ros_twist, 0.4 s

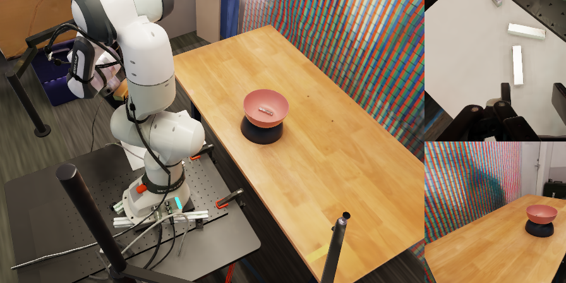R -3 287 75, 39 -39 -83, -71 -71 0, 40. Camera -118 -618 1079, 25 56 -79, 91 -41 0

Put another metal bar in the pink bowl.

twist: {linear: {x: 0.031, y: -0.027, z: -0.052}, angular: {x: 0.00, y: 0.00, z: 0.00}}
gripper: {position: 0.040}
